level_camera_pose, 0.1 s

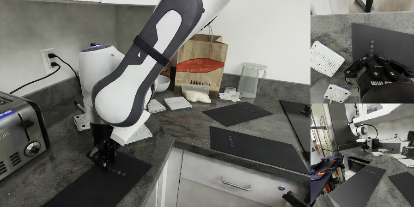R -128 423 415, 0 100 0, -40 0 -91, 28. Camera 447, 1 46 89, 100 -3 0
R468606354500600500460500409028

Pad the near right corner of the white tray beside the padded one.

hold
